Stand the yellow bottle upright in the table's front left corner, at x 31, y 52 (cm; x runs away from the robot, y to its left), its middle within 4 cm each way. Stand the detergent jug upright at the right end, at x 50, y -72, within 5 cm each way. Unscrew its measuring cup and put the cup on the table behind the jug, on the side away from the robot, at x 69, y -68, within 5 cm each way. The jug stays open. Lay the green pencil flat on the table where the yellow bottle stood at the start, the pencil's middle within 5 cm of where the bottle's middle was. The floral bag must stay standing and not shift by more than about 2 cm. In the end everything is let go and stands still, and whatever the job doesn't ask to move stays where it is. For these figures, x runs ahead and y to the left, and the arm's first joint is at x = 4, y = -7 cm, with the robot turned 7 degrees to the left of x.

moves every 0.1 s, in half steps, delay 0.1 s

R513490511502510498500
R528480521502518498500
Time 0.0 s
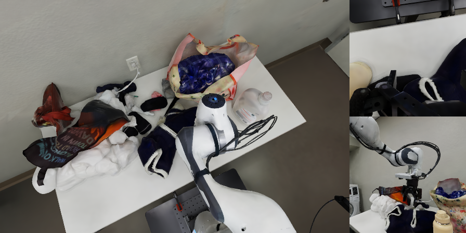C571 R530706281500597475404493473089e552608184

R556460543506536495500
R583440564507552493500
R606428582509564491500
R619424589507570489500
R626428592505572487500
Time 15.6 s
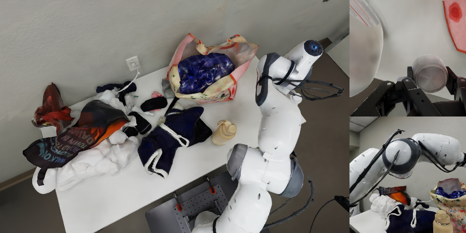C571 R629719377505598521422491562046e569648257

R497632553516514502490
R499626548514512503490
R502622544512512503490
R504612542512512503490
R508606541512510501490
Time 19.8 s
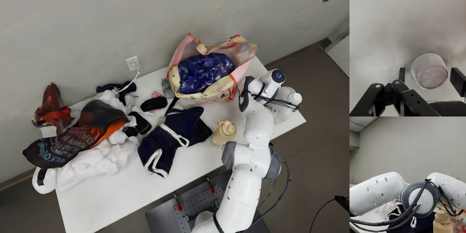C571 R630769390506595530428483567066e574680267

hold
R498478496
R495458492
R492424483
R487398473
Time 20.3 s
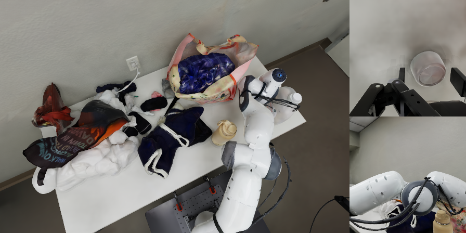C571 R630766390507595530428484567066e573677266

R482382462498498502500
R477374450496496502500
R469368435492494503500
R466362423490490501500
R462360415488486501500
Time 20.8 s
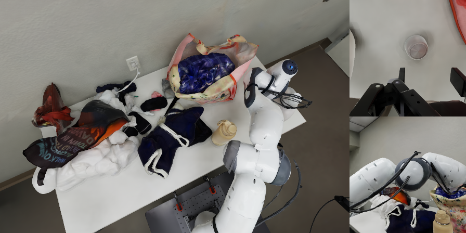C571 R628743386506595530429483568066e570659262

R459358410488484499500
R459360408488484499500
R457362408488484499500
R451374408484480500500
R445386411480474500500
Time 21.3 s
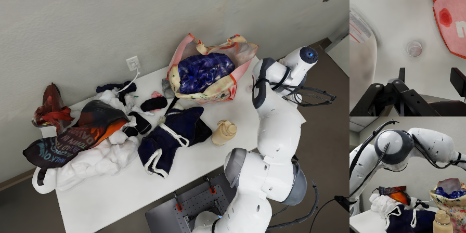C571 R622715371503597523425486565066e564637251

R435404414474468499500
R430418420470464499500
R420438423462456500508
R415450428458450500508
R407466435452444501512
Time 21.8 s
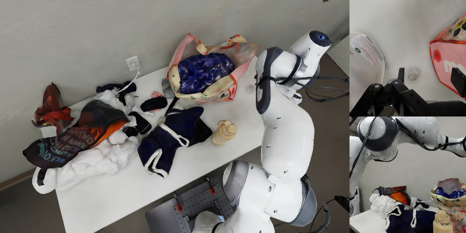C571 R607696353496600503415495552071e560627242

R400478441448438501506
R396492446444434501510
R397504450442432502505
R403522451444434501509
R407534451444436501505
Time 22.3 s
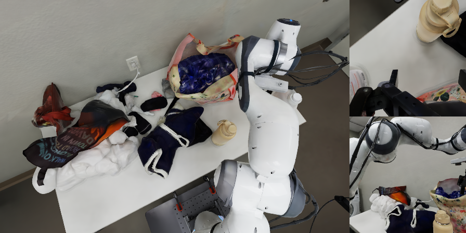C571 R584691334497593464402504518085e554629244

R417546450450440503500
R423552449454444502500
R444550459464456504500
R458546466472464503500
R482532484484476504500
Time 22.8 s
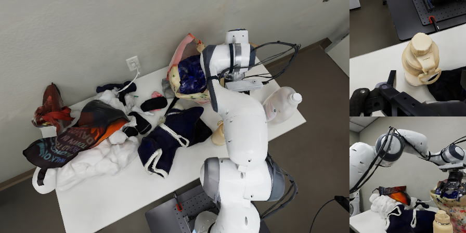C571 R566698320511577437401502485089e546632249

R500520500494484503500
R509512509500490502500
R510506515502492502500
R510506515502492502500
R510506515502492502500
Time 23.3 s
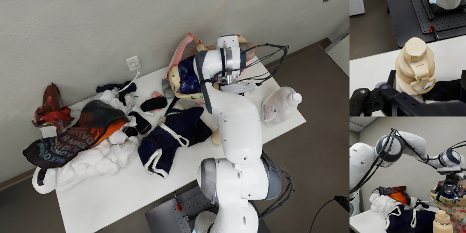C571 R564701317514573433402500479089e544632249

R508506515504494502500
R504506516
R502506516
R501506514
R501504510
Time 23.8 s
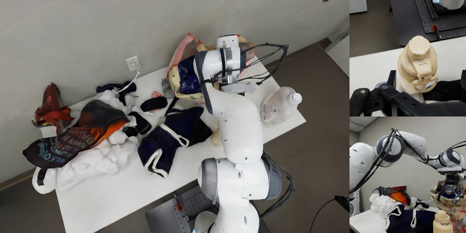C571 R565701318516574434403500477089e545633249

R501502506
R500500504
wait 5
R505516485
R507532471
R513554448
R517570426
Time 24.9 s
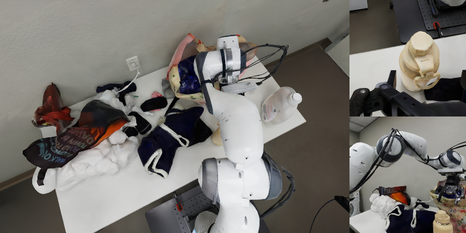C571 R566704319516575436403500476089e545632249

R516568414
R511560410
R506540419
R503526431
R499510448
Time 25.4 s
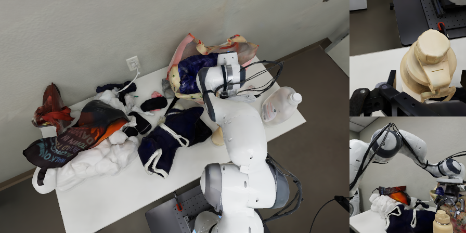C571 R569716310516574434403499475089e546628245

R498502460
R497498468502504496500
R497498472502504496500
R498498476502504496500
R498498478
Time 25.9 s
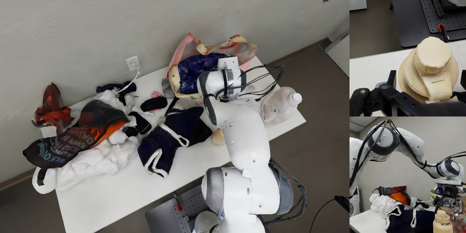C571 R569717307516574435403499475089e546626242

R498500480500502498460
R497502486500502498460
R497504492500500500460
R500502498500500500460
R500504502498500500460
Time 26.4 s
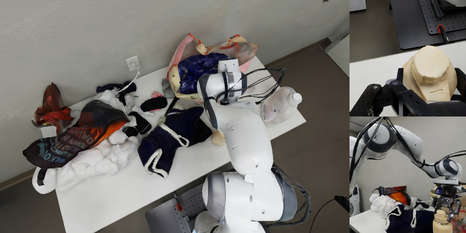C571 R569717304516575435403500476071e546623239

R500504502498500500460
R500504502498500500460
R500504502
R500504502
R500504502
R500504502
R500504502
R500502502
R500502502
R500502502
R500502502
R500502502
R500502504
R500502502
hold
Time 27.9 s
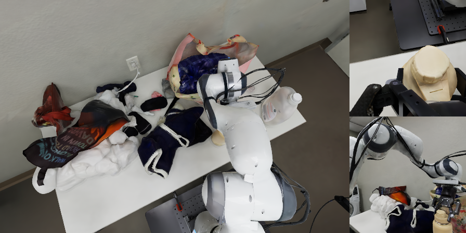C571 R569717304516574435403501476071e546623239

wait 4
R498482500
R498460500
R494416497
R491372495
R477340486
R466322477
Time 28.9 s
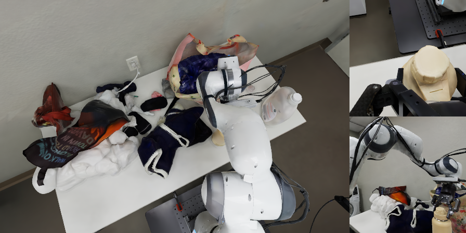C571 R568711304516573433403500477071e546623239

R446328459506500501490
R430342445506500501490
R407368429506502501490
R387390415504504502490
R370412402504504502490
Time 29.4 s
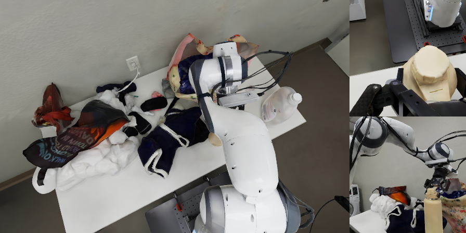C571 R557688299516573433403500476071e543618231

R363426389
R360434381504504500490
R361436377506504499490
R362438379506506499490
R364440381506506499490
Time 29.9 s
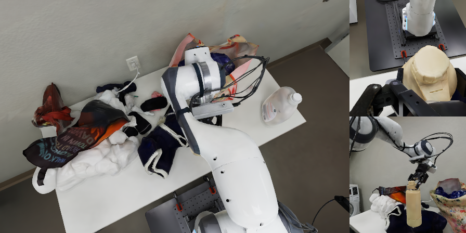C571 R529679285516573433403500477071e540613219

R362446387504506500490
R363452391504506500490
R360458399504508500490
R358462403504508500490
R355468412504508500490
